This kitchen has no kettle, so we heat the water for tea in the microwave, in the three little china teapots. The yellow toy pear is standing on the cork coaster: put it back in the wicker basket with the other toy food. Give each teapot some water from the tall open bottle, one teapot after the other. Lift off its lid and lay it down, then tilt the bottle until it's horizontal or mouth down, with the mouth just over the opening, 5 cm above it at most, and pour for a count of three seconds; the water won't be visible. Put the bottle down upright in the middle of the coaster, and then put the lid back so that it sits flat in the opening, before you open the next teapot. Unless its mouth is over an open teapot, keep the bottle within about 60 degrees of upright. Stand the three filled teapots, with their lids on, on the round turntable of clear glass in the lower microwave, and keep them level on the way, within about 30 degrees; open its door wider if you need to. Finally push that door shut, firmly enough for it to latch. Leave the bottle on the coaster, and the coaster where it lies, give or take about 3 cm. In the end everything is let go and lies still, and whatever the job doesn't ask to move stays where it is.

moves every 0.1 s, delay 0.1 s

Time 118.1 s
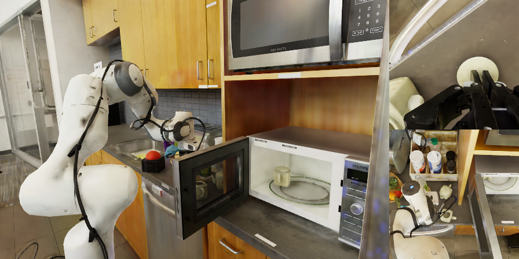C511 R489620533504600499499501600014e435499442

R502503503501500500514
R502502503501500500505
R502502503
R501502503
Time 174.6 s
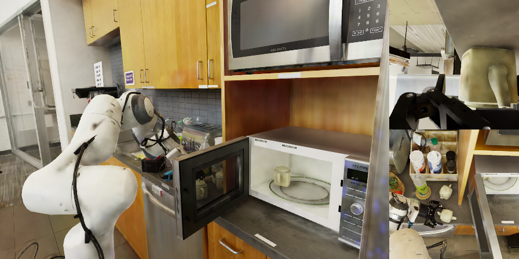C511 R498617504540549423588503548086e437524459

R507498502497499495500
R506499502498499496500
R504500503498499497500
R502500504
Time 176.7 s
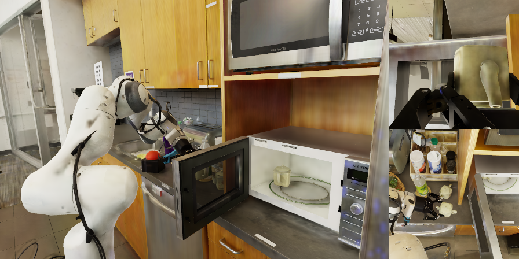C511 R502589507549549428583499556065e435510451

R501421470507479508490
R504424467507478508490
R507428462507475508490
R509431458506474509490
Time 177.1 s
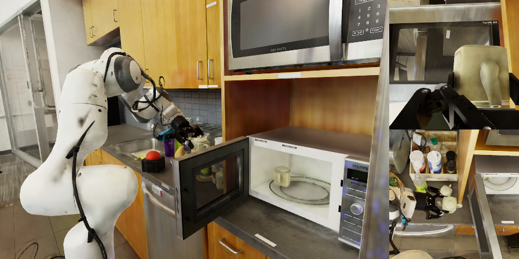C511 R504564502558555440573499569065e434492432

R513437452506472508490
R516442447505470508490
R519452441504468507490
R521460437504467506490
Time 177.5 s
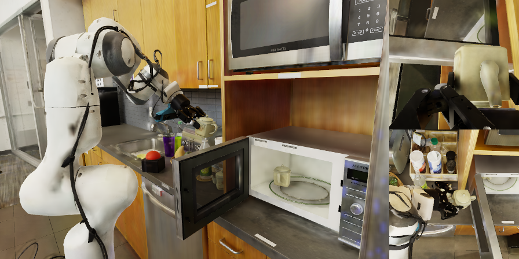C511 R510541490566560456555501584065e437480406

R519475441503469505490
R517487446503471504490e508510386
R515494452503473503490e504517398
R509500466502479502490
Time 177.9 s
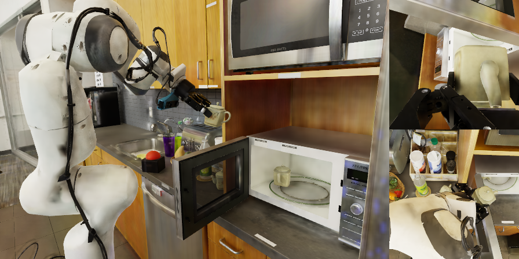C511 R519530474573564474533502595065e441478376

R509501467502480500490
R510502468502480499490
R515502464502479498490
R512503469502482499490
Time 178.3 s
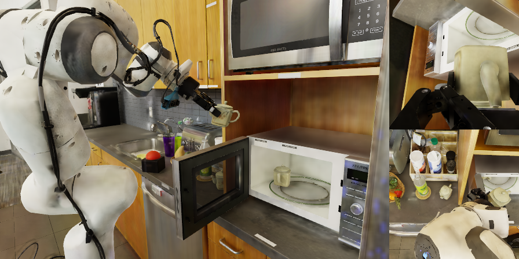C511 R524528463576564485517502598065e442483357

R514506468502482499490
R515508469502481499490
R519510468502479498490
R514509475503482499490
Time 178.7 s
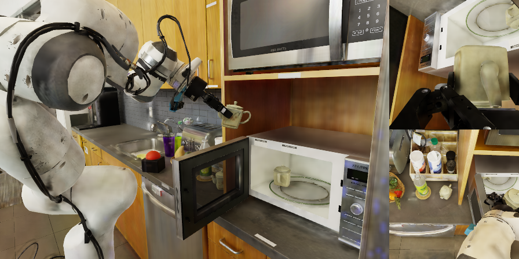C511 R531529452578563495504502600065e441490342

R515513477503482498490e488537454
R517515479503482497490e487536459
R522519478502482496490
R515517484502485497490
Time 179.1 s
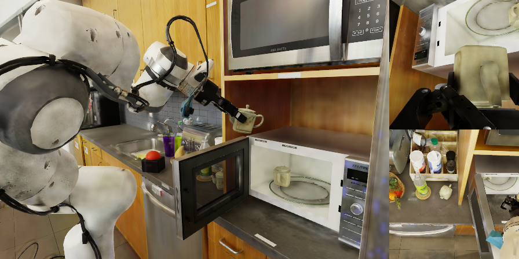C511 R539531443579562506491502600065e439499330

R515520489503486497490
R517522494503486497490
R522527494503486496490
R515522497503489497490
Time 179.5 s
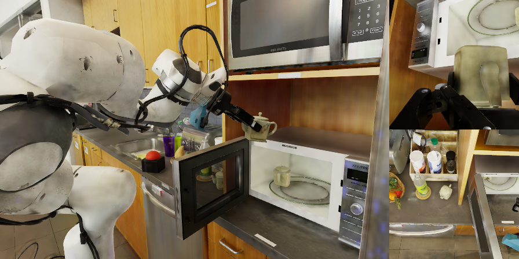C511 R548537436579559514482502598065e438506324

R514524501503490497490
R515526505503491496490
R520531507503491495490e510501501
R513525509503492497490e508499502
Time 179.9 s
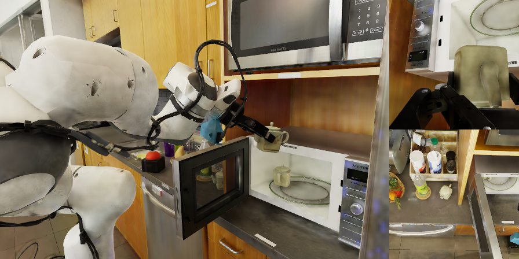C511 R556545432580557519476502597065e440509322

R513528513504494498490
R515529518504495497490
R521534521504496496490
R524538525504496497490
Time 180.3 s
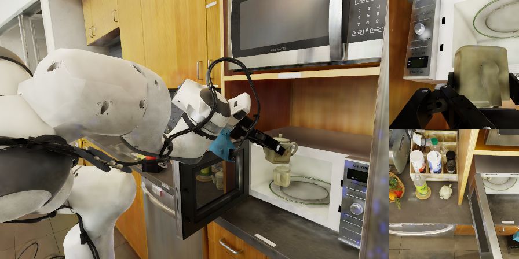C511 R562554430581554521473503596065e443510321

R525539527504497497490
R525537529504497497490
R524536530504498497490
R523536531504498497490
